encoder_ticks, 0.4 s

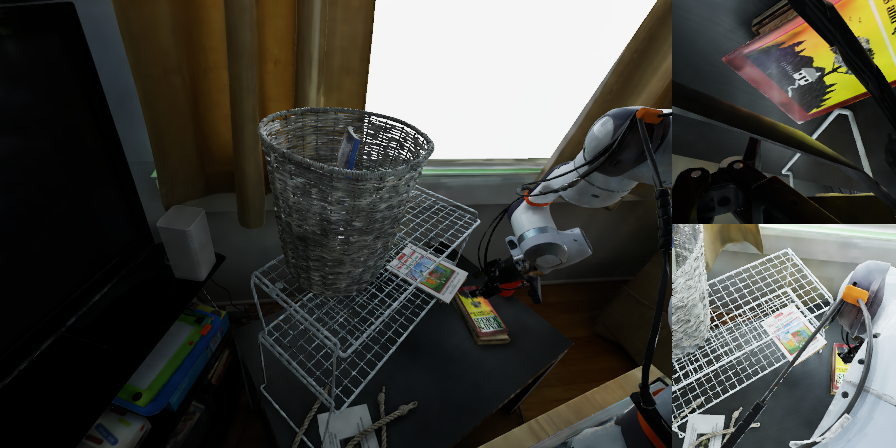R joints -35 71 1 -92 76 144 -150, 526 -256 83, 41 41 -81, -69 72 1, 88. Camera 22 457 869, 73 -31 -61, -35 -94 6
1654,2852,2057,1006,2918,3688,346,88

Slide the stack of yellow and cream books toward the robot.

1691,2955,2087,1108,2925,3750,368,88
